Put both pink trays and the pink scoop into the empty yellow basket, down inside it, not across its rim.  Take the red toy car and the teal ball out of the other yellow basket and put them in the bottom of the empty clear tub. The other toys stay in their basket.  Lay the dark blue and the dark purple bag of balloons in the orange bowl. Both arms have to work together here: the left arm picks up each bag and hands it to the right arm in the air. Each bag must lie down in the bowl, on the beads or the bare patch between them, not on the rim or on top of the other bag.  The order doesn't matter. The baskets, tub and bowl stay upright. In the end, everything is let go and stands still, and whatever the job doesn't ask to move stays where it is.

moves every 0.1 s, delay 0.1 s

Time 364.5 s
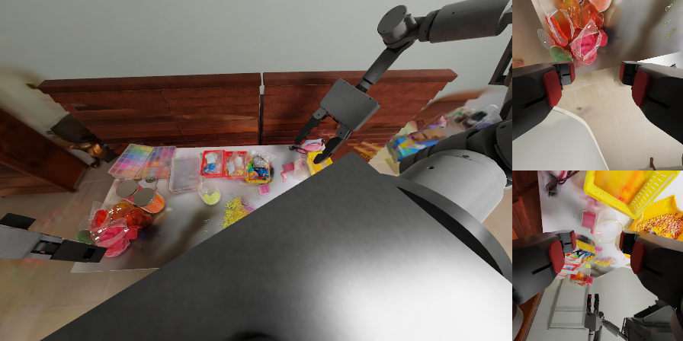C558 R562647369455584471554500416106e638524345 L376630265499600499597501477106e349560222 E468558

R490502503493526485500
R488503504493530484500
R488503504494532484500
R488503504494532484500
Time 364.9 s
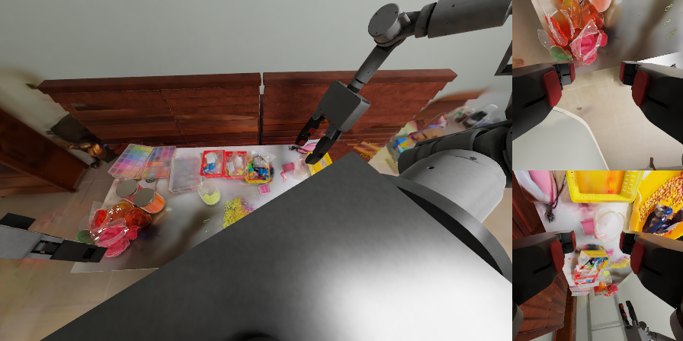C558 R559649370464591478511480403106e633517345 L376630265499600499597501477106e349560222 E468558

R488503504495533485500e461470503
R487504504496534485500e454468502
R487503504497534486500
R487503504498534487500
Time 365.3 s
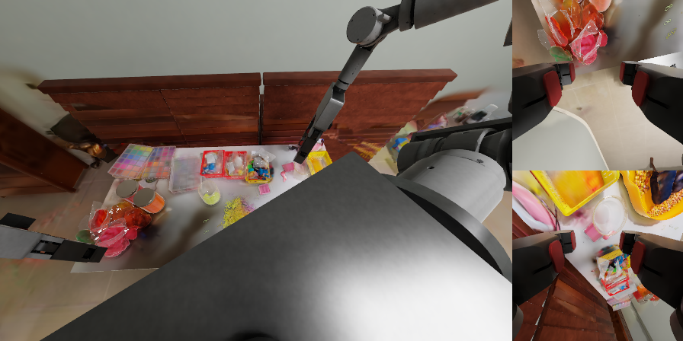C558 R554651371477596485459477412106e617506346 L376630265499600499597501477106e349560222 E468558

R488503503500535487500
R487503503501535488500
R488504503502535489500
R488504503502535489500
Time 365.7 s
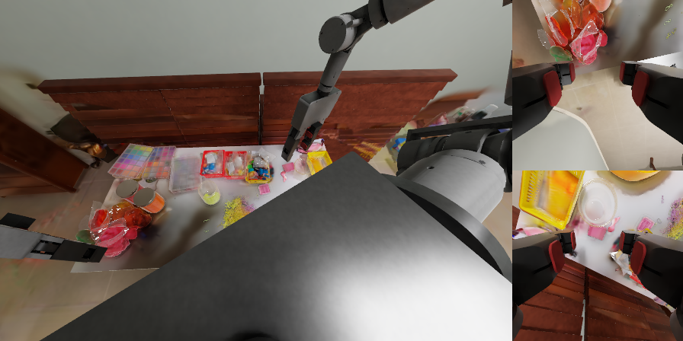C559 R549653372490599494417488446106e595496343 L376630265499600499597501477106e349560222 E468558

R489503502503529492500
R490502503504523494500
R495502501502513497500
R499500500500503499500e499501501
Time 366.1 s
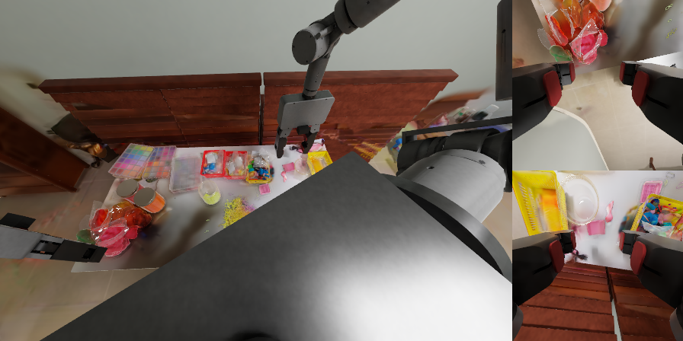C559 R545654373499600500402499481106e575493338 L376630265499600499597501477106e349560222 E468558

Re505501503
hold
hold
hold
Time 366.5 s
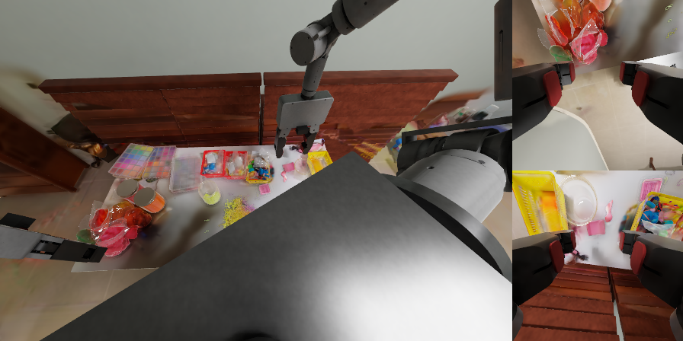C559 R545654374500600500401500483106e575493339 L376630265499600499597501477106e349560222 E468558

R500506500500491500487
R500512499500483500487
R501518499500475500493
R502521498500469500477
R502523498500467500481
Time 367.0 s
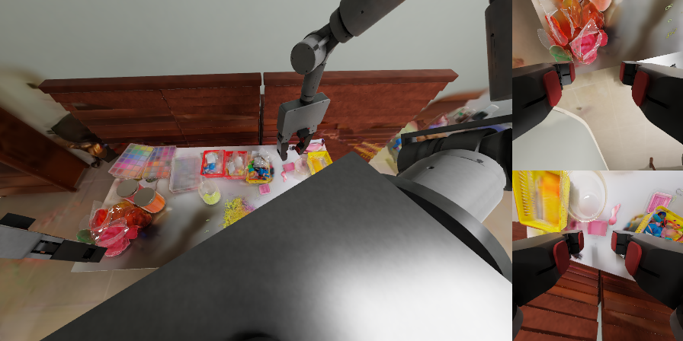C559 R545659373500600500410500456064e575496342 L376630265499600499597501477106e349560222 E468558

R502523498500468500500
R503523498500468500476
R502523498500467500483
R501522498500474500506
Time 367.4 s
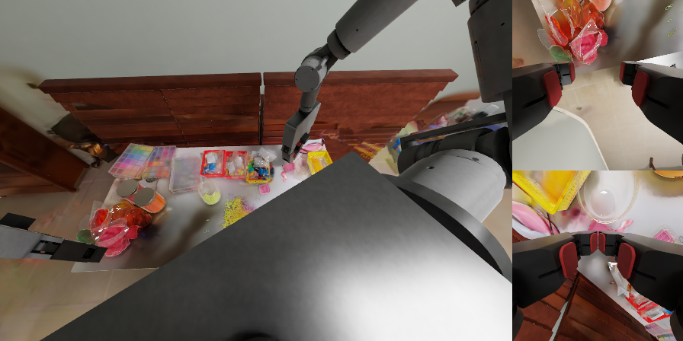C559 R546669373500600500441500419026e576502348 L376630265499600499597501477106e349560222 E468558

R501522498500481500479
R501523499500491500485
R501524500500497500491
R501520500
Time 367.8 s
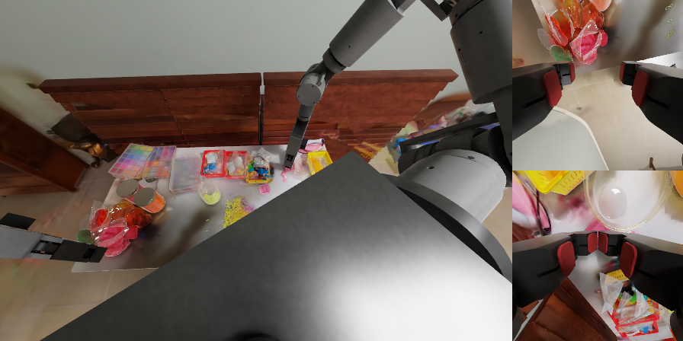C559 R546678372500600500461500408003e574507352 L376630265499600499597501477106e349560222 E468558

R500516500
R499509500
R500503500
hold
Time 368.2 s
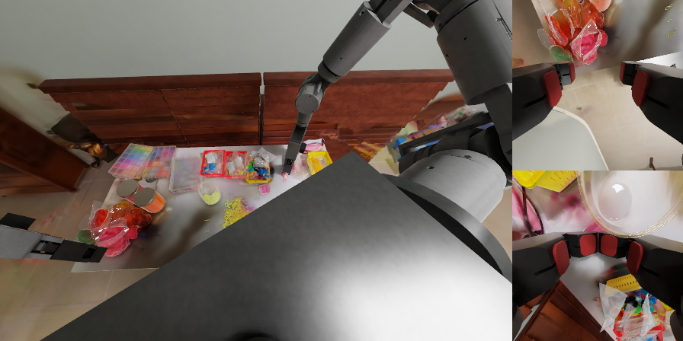C559 R547684372500600500461500408001e571511354 L376630265499600499597501477106e349560222 E468558

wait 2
R500501500
R500502500
R500502500
R500502500
R500502500
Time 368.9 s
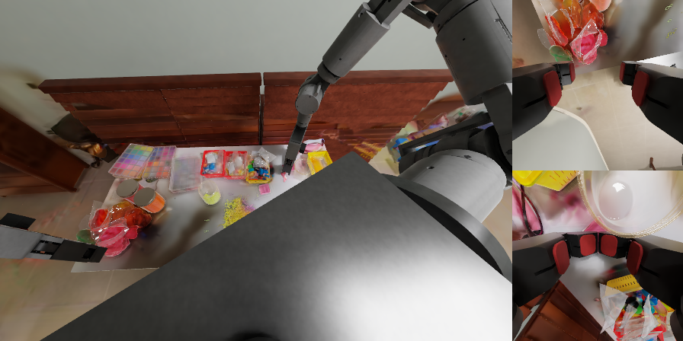C559 R547684372500600500461500408001e571512354 L376630265499600499597501477106e349560222 E468558

R500503500
R500503500
R500502500
R500500500
